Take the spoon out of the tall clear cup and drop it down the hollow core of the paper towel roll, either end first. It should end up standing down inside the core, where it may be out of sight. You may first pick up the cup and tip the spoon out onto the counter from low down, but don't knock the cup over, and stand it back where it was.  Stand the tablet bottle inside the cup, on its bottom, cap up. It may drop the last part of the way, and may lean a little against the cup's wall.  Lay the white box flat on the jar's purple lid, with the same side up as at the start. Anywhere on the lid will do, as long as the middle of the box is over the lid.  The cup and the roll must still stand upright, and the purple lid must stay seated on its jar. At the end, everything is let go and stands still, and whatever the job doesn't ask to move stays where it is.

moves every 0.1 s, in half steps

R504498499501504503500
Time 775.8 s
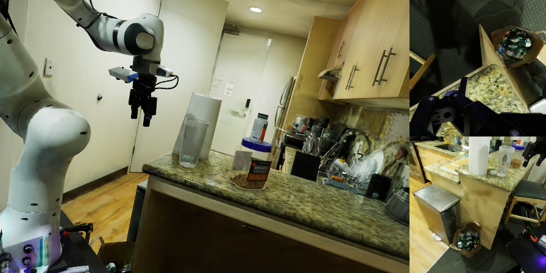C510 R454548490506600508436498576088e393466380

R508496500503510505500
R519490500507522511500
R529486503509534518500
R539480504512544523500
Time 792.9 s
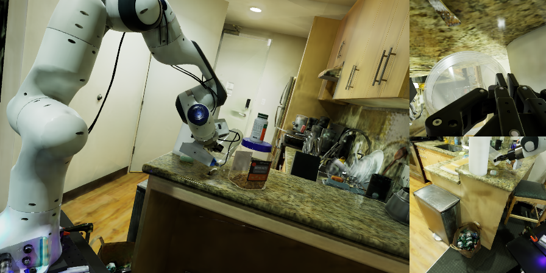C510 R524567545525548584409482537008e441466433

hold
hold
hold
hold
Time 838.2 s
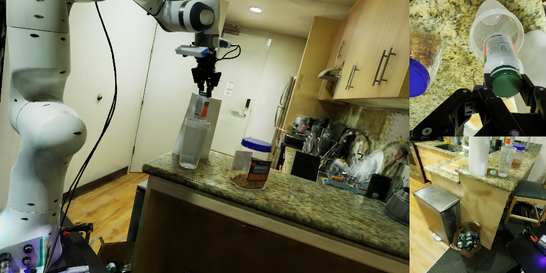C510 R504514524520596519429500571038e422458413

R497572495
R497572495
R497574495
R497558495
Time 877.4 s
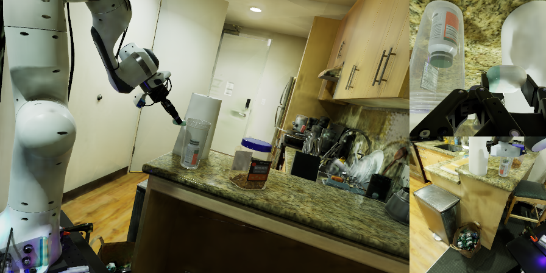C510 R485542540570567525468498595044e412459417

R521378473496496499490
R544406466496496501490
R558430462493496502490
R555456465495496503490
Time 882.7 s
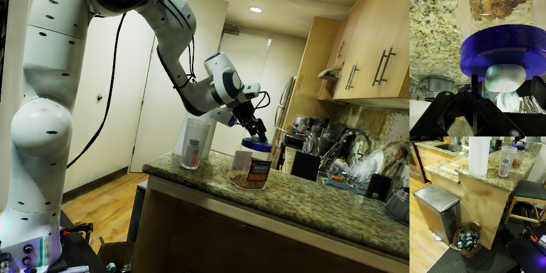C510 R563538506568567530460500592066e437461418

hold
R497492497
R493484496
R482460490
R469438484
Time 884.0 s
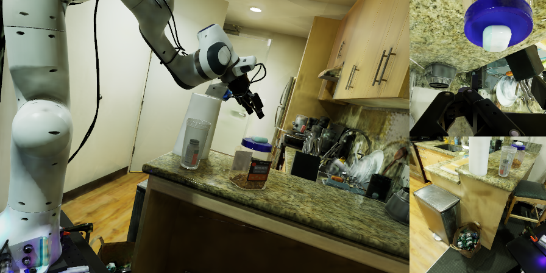C510 R554518502569566530461499592066e422458411

R485512489
R487508490
R487506490
R490502493
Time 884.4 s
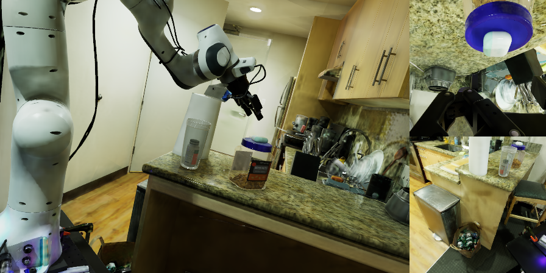C510 R553519501568567530460499592066e422458410

R494500494
R497498497
hold
hold
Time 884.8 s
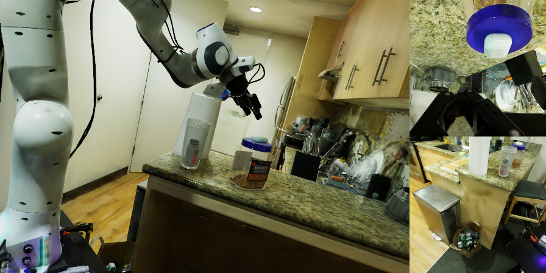C510 R552519501568567530460500592066e421458410

hold
hold
hold
hold
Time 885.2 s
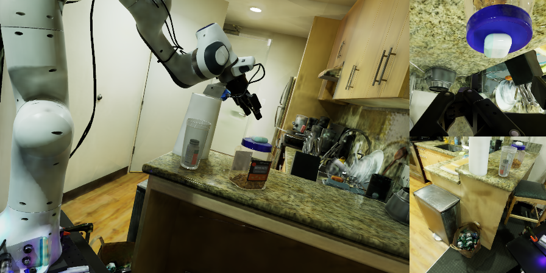C510 R552519501568567530460500592066e421458410

hold
hold
hold
hold
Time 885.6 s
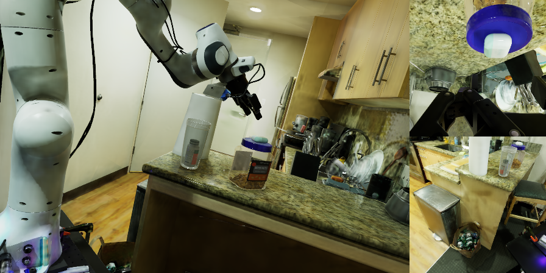C510 R552519501568567530460500592066e421458410

hold
hold
hold
hold
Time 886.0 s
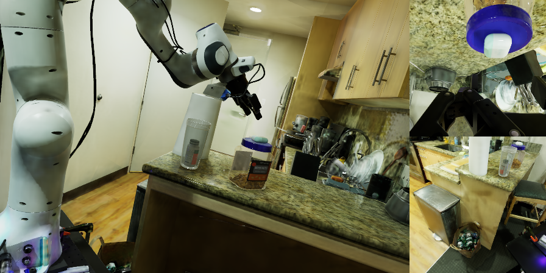C510 R552519501568567530460500592066e421458410

done
